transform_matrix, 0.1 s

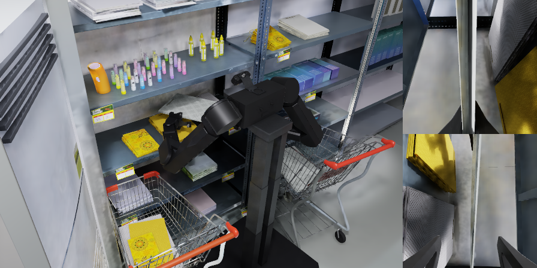R 357 -188 124, 90 43 -2, 1 2 100, 59. L 547 15 128, 49 -87 0, 0 0 -100, 6. Camera -904 1084 1214, 63 -53 -56, -65 -76 0
right matrix: -0.432 0.014 0.902 0.357 0.902 0.017 0.431 -0.188 -0.010 1.000 -0.020 0.124; gripper: 0.059
left matrix: -0.874 0.001 0.486 0.547 -0.486 0.001 -0.874 0.015 -0.001 -1.000 0.000 0.128; gripper: 0.006

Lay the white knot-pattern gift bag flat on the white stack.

right matrix: -0.431 -0.006 0.902 0.371 0.902 0.000 0.431 -0.179 -0.003 1.000 0.006 0.132; gripper: 0.060
left matrix: -0.874 0.001 0.486 0.547 -0.486 0.001 -0.874 0.015 -0.001 -1.000 0.000 0.129; gripper: 0.000
